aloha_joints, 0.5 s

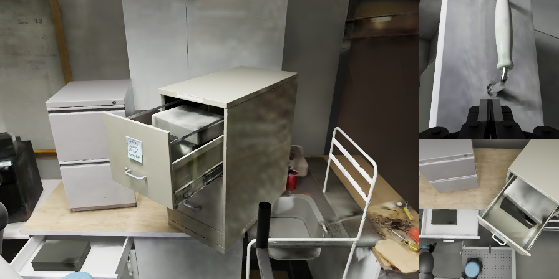R joints -108 -48 115 -112 -146 209, 194 374 -45, 67 -62 -40, -51 1 -86, 1. Camera -794 -475 1121, 92 0 -40, 0 -100 0
[-1.882, -0.842, 2.001, -1.959, -2.547, 3.656, 0.02]

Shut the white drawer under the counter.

[-1.950, -0.711, 1.977, -2.143, -2.594, 3.574, 0.00]
